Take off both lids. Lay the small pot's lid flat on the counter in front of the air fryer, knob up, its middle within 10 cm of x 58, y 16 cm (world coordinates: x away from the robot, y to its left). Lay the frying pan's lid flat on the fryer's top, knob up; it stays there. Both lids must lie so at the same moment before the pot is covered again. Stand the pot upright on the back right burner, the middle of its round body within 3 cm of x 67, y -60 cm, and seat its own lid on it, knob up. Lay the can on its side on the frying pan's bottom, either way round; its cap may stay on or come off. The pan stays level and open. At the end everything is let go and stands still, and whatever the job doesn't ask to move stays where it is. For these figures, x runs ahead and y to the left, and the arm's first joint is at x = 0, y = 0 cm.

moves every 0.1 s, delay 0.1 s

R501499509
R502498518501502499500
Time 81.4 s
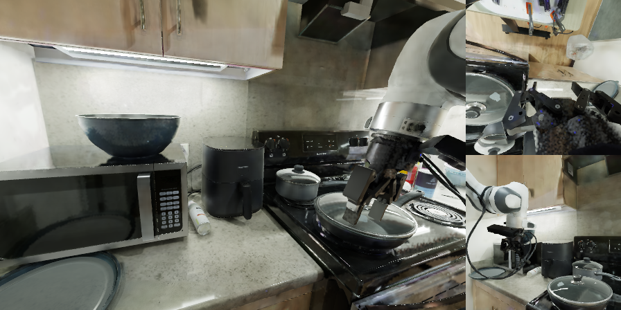C514 R563551330480598497413481454088e634454232

R503495535502503499500
R505493551504504498500
R508492569505505498492
R509492581505506497492
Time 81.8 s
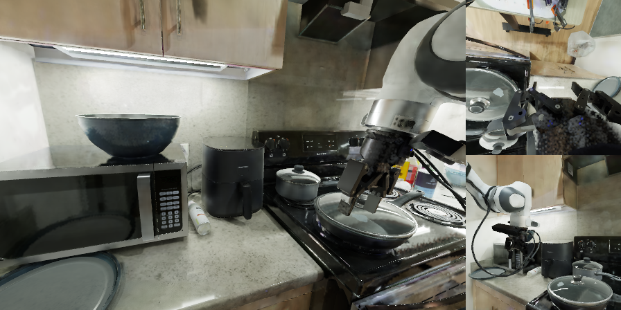C514 R563550337480598500412482457088e631453236

R510493589505506496490
R510495593505506496500
R509496595505506496495
R509497596505505496500
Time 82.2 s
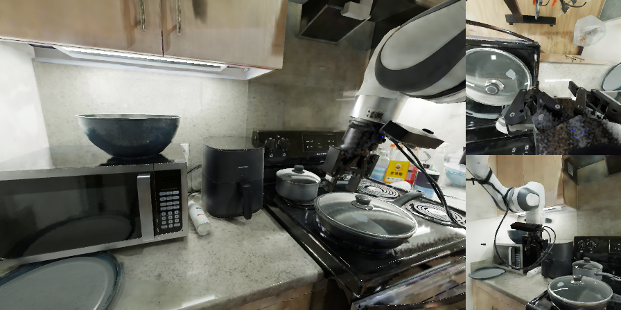C514 R566547359482598506408486463077e624449249

R509498596505505495500
R509499596505505495500
R508500596506505495500
R508500597506505496500
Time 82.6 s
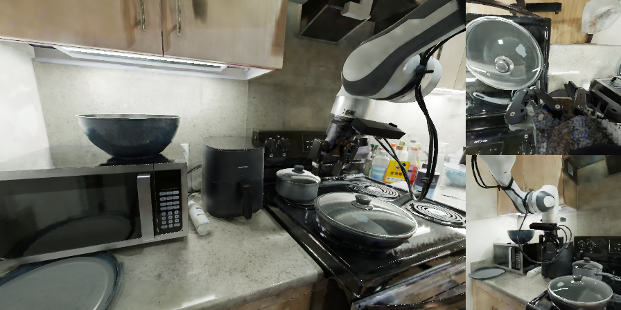C514 R569545384486598512405490469075e615448267

R509501597506506496495
R509501597506506496495
R509502596506506496500
R509503594505506496500
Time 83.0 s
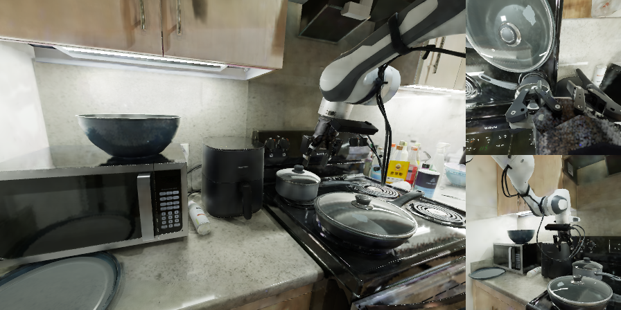C514 R572545409489598518404494474070e609452285

R508504587505505496500
R507504580504505496500
R506504567503505497500
R505502557502505497500
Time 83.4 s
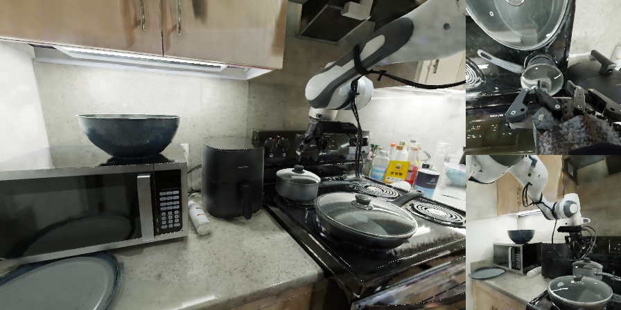C514 R574547432492597524402497478070e604460301

R505501544501504497500
R504499535500503498500
R504498523499502498500
R504497514
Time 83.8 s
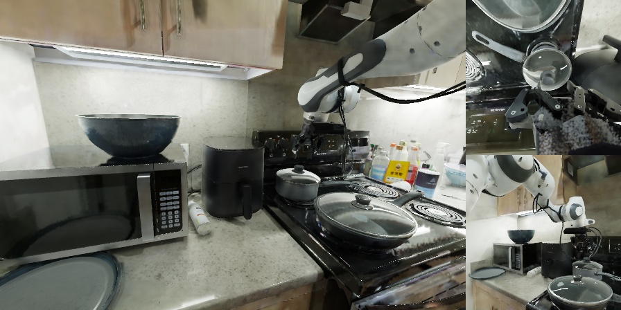C514 R575548444494596526402499481070e601467310

R503497507
R503497504
R503497502
R504498501
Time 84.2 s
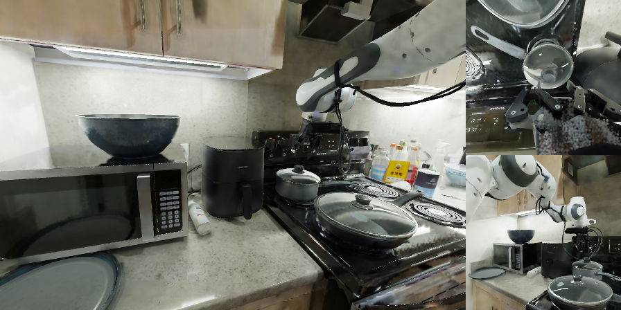C514 R575548447495597526402500481070e601469313

R503499501
R502500500
hold
hold
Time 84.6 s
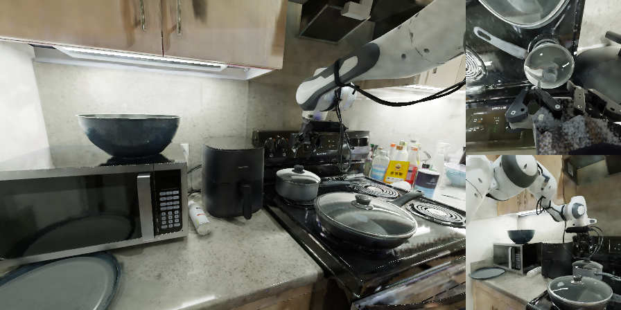C514 R576547447495597525402500482070e601470313

hold
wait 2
R499508505
R499516510
R498524514
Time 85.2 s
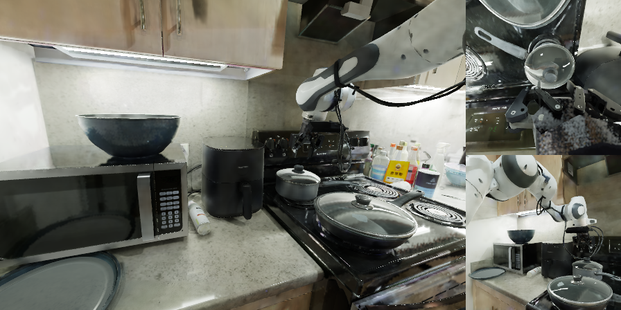C514 R576548447496597525402500482070e601471314

R498529517
R498528517
R498525516
R497519514503500502500
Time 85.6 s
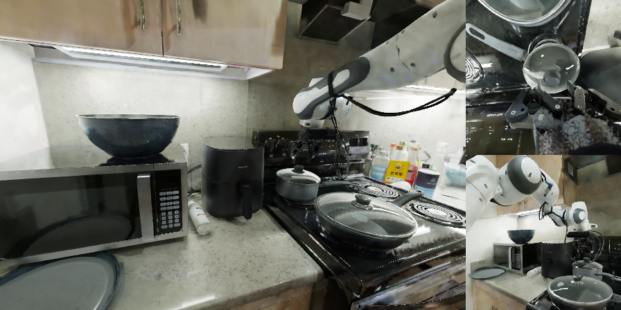C514 R576556449497597522402501482070e600474317

R497515511503500502500
R497512509503500503500
R496510508503500503500
R496506507503500503500
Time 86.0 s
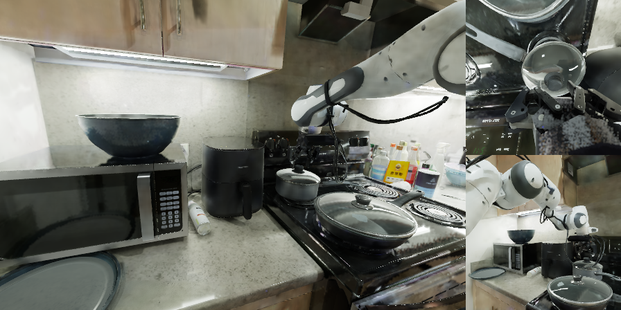C514 R577561451498597523402502482070e599477320

R496503506503500503500
R496501505503500503500
R496500505503500503500
R496500505503500503500
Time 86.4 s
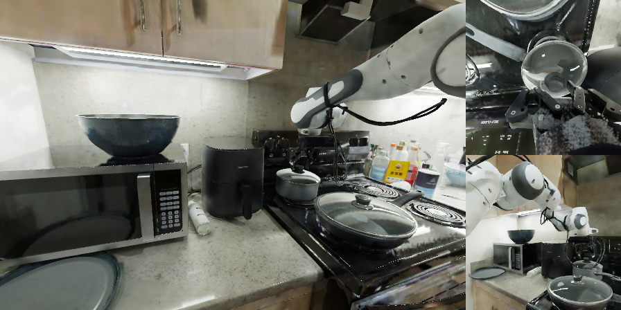C514 R577563451498597523402502482070e599477320

R496500504503500503500
R496501503502500503500
R497502500
R499502499
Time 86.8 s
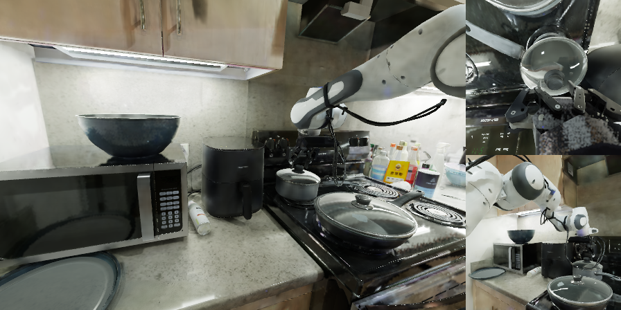C514 R576562453497597525402501483070e599478320

R500501498
R500500498
R500499498
R500499498
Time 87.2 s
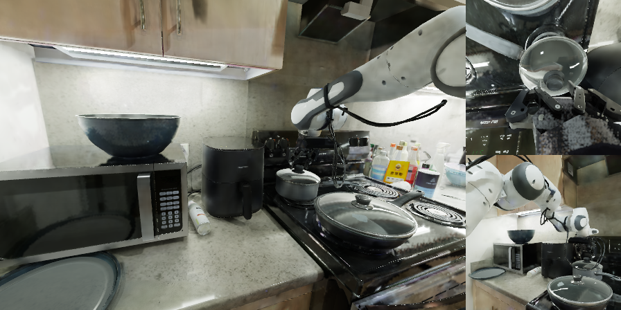C514 R576563453496597526401500483070e599478320

R500498498
R500498498
R500498498
R501498498
R501498498
R501499498
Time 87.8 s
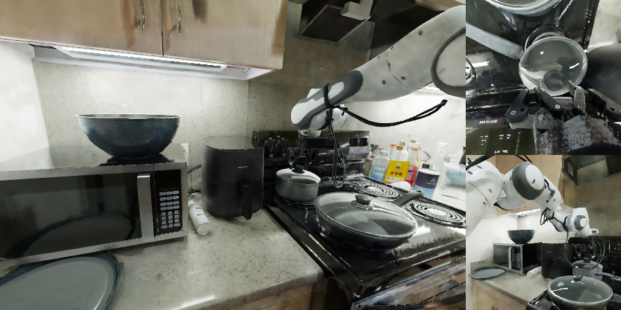C514 R576563453495597526402500483070e599477320

hold
hold
hold
hold
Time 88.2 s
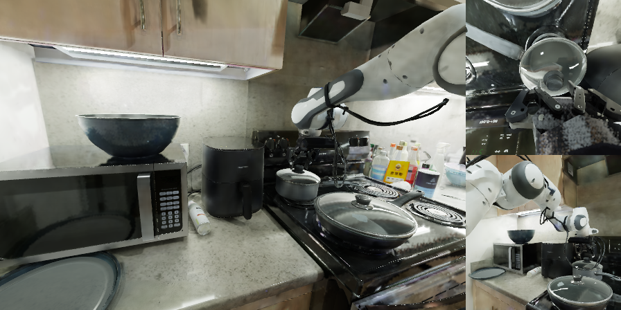C514 R576563452495597525402500482070e599477320

hold
hold
R500500501500500500460
R500499501500500500460
R500499501500500500460
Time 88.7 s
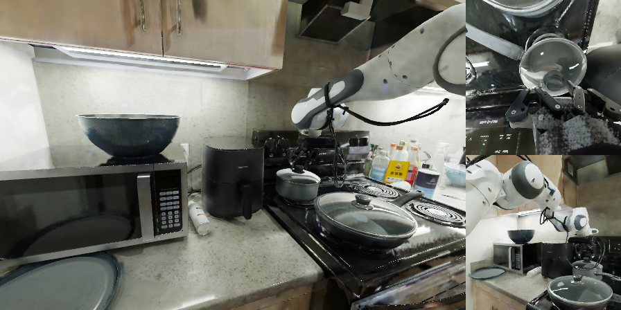C514 R576563452495597525402500482063e599477320

R500500501500500500460
R500500501500500500460
R500501500500500500460
R500490501500500500460
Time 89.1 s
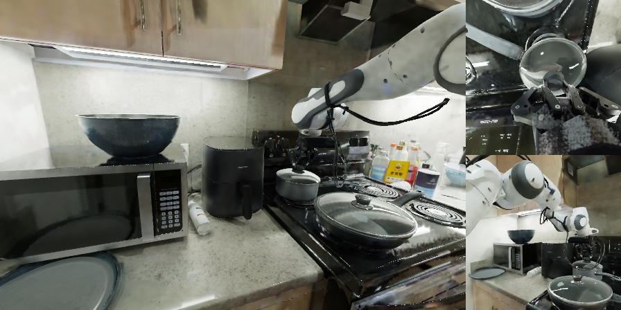C514 R576562452495597525402500482042e599477320

R500480501500500500460
R499471500
R498462499
R494464489
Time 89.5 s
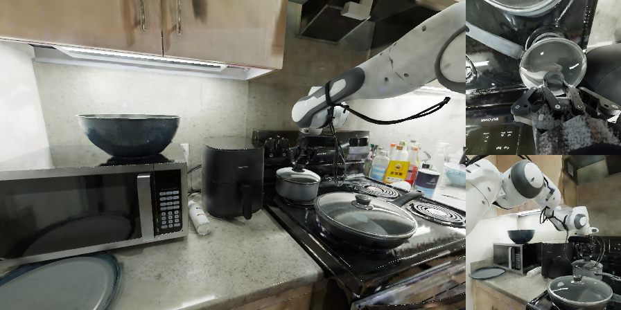C514 R576560452495596526402500482041e600476319

R490471480
R481481464
R475490449
R468494432
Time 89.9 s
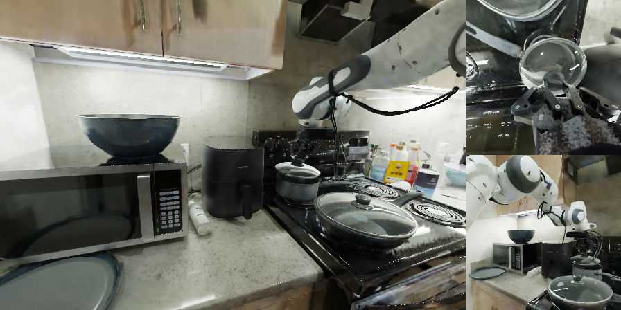C514 R572554448494596525402499481041e599472315

R466493423500502498490
R465493416501503498490
R466492412502503498490
R467492412503503498490
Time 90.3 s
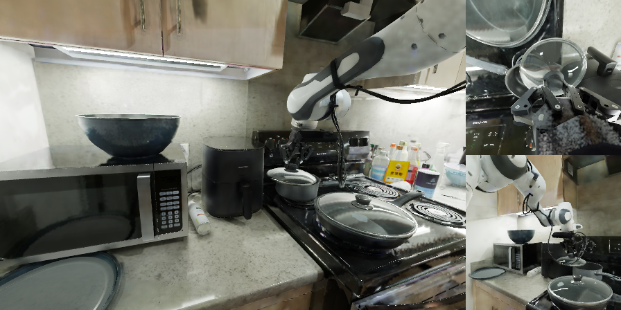C514 R559555428494597523402498480041e598463303

R468492413503503499490
R467497415503503499490
R467501419503503500490
R467511429504503500490
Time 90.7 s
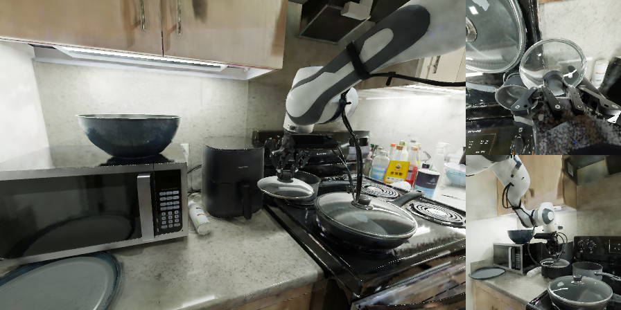C514 R546556403495597522402499480041e600455289

R468519438504503500490
R471531454504503500490
R473540467504503500490
R476546480504503500490
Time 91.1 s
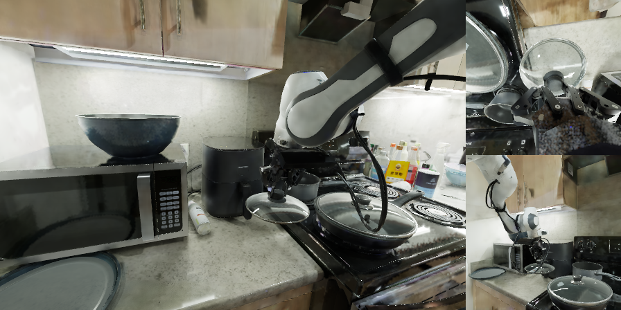C514 R535565382495597522402500480041e601452282

R477551490504503500490
R480549498503502500490
R482546502503502500490
R485538506503502501490
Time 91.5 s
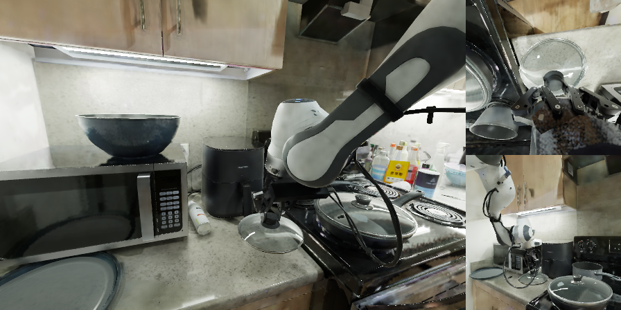C514 R530581375496597522402500480041e596455285

R487531508504502501490
R490524510504502501490
R491519510503502501490
R493514511503503500490
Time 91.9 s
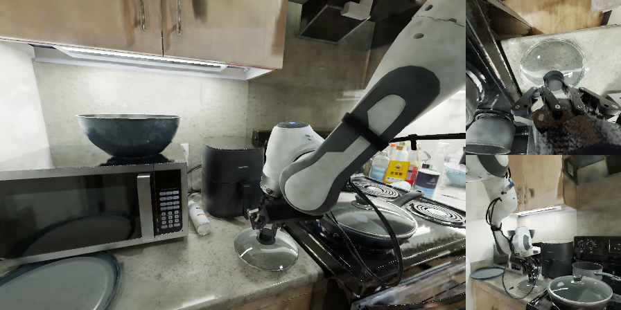C514 R528593374495597522402500480041e591458291

R494511511503502500490
R493508512504502500490
R493507513504502501490
R493503513504502501490
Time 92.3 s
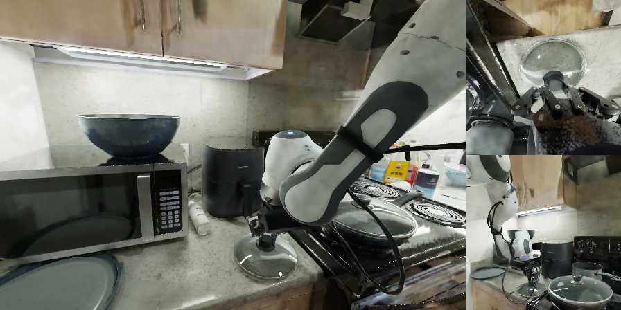C514 R528597374496597522402500481041e588460293

R494501512503502500490
R495501511503502500490
R495501511503502500490
R494500511503502500490
R495500511502502500490
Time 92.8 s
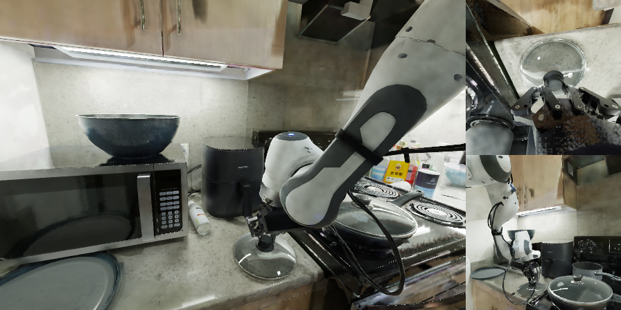C514 R528598374495597523402500481041e588461293

R495500510
R495500508
R496500505
R498500502
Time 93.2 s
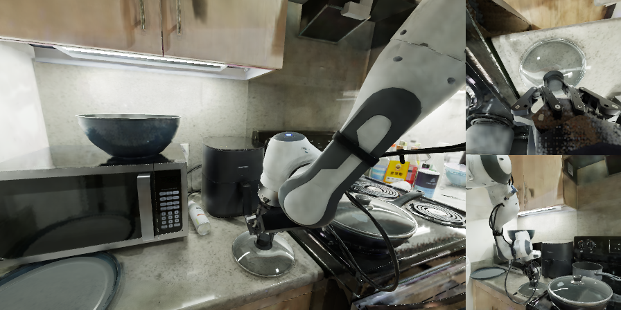C514 R527598376495597525402500482041e587461294

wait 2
R501500498
R501500498
R501500498
R501500498
R501500498
R501500498
R501500498
R501500498
R501500498
R501500498
R501500498
R501500498
R501500498
R501500498500500500528
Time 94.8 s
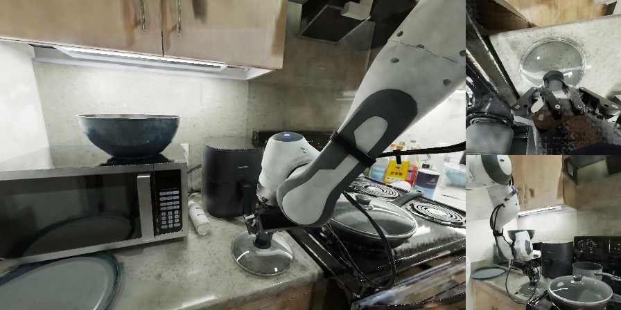C514 R526598377495597525402500482041e587462294

R501500498500500500528
R501500498500500500528
R501500499500500500521
R501489500500500500512
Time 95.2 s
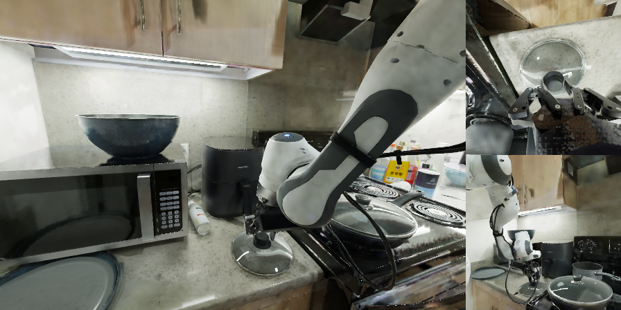C514 R526598377495597525402500482062e587462294

R501479500
R504464503
R508453506501500500500
R518450515502499500495
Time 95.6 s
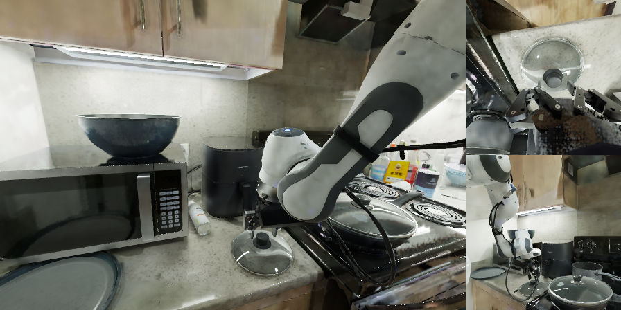C514 R526593377495596526402500483069e589460292

R527451523503497501495
R541454535505496501489
R551455543506495501493
R556455549507494502488
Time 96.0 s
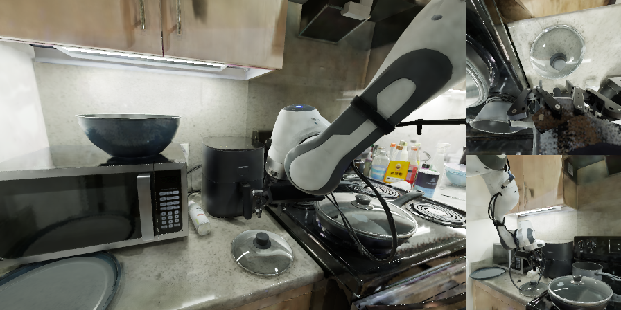C514 R533579385494595531402500482060e595456288

R556453551508494502493
R551454556509493503489
R545456562510493503494
R533464569510493503492
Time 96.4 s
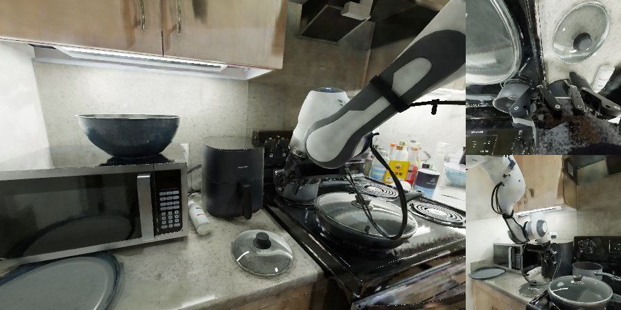C514 R550566400492593537402500478047e602453286

R523471575510493503500
R507484580509493502500
R495496585508494502500
R485512584507495502500
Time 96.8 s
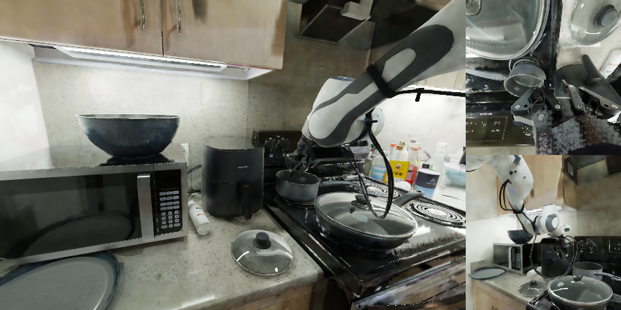C514 R559556418488589544403499474041e604455290

R480523582507495502500
R481534571506496501500
R484539561506496501500
R488539547505497501500
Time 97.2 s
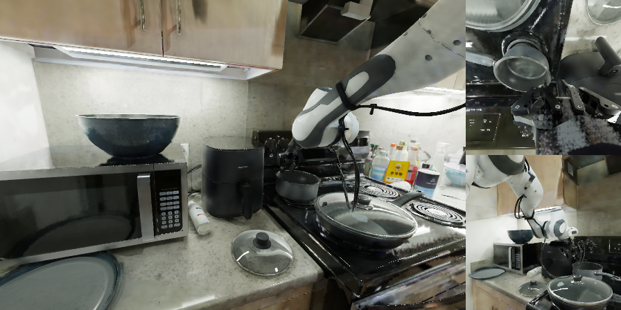C514 R556561435486587547404500472041e599463303

R491536536504497501500
R494530527503497501500
R496525521503498501500
R497520518503498501500
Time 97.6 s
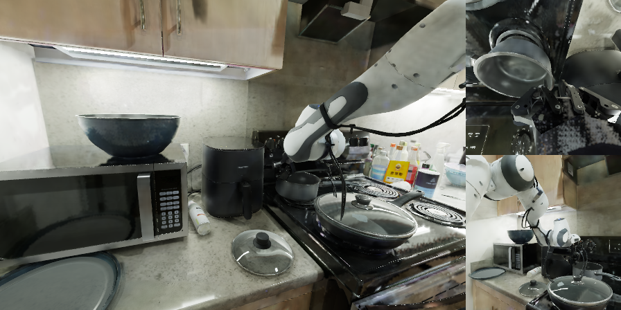C514 R554572442486587548404500471041e596470312

R498517515503498501500
R498515513503498501500
R499513512503498501500
R499509512503498501500
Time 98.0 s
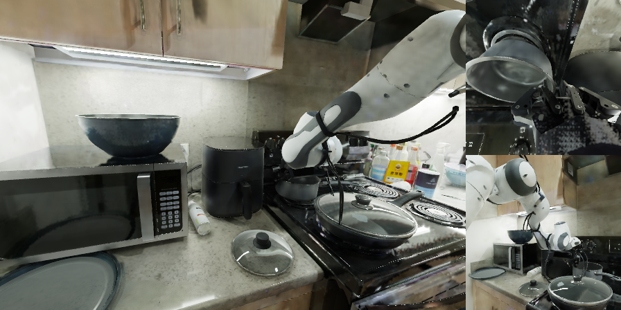C514 R554577443486586548404500471041e595473314

R499506512503498501500
R499503512503498501500
R499502511503498501500
R499502511502498501500
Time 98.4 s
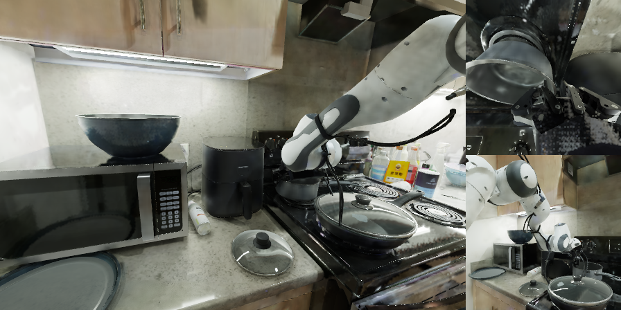C514 R554578444486586549404501471041e595474315

R499502511502498501500
R500502510
R500502507
R500502504
